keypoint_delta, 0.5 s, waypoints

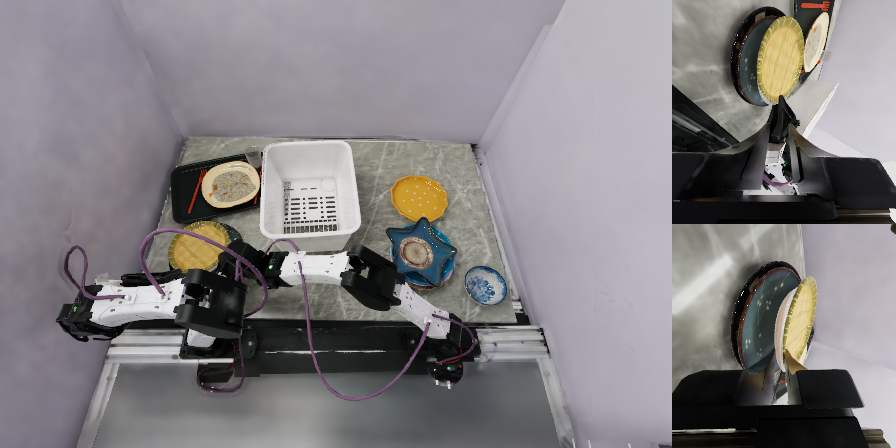R -304 884 394, -82 55 18, -49 -83 27, 14. L -385 795 302, 7 62 78, 4 -79 62, 32. Camera 959, 2 86 51, 100 -3 0

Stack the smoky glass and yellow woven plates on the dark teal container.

R497523503494489505508513497 L500500500500504497500497503
